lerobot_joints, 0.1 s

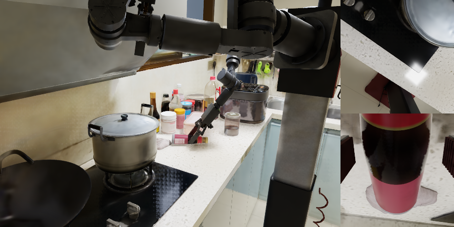R joints -1 95 -29 -75 41 44 -73, 434 29 -4, 47 34 -81, -58 82 1, 70. L joints 13 19 -92 -112 -120 143 -122, 290 546 481, 24 1 -97, 65 -74 15, 86. Camera -176 1043 529, 56 -77 -31, -81 -59 0
{"right_j1.pos": -0.8, "right_j2.pos": 94.8, "right_j3.pos": -28.8, "right_j4.pos": -75.1, "right_j5.pos": 40.9, "right_j6.pos": 43.9, "right_j7.pos": -72.9, "right_grip.pos": 81, "left_j1.pos": 13.5, "left_j2.pos": 18.9, "left_j3.pos": -92.5, "left_j4.pos": -112.4, "left_j5.pos": -119.7, "left_j6.pos": 143.4, "left_j7.pos": -121.8, "left_grip.pos": 100}

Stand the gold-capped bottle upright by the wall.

{"right_j1.pos": -1.1, "right_j2.pos": 95.1, "right_j3.pos": -28.7, "right_j4.pos": -74.8, "right_j5.pos": 40.9, "right_j6.pos": 44.3, "right_j7.pos": -72.7, "right_grip.pos": 34, "left_j1.pos": 13.5, "left_j2.pos": 18.9, "left_j3.pos": -92.5, "left_j4.pos": -112.4, "left_j5.pos": -119.7, "left_j6.pos": 143.4, "left_j7.pos": -121.8, "left_grip.pos": 100}
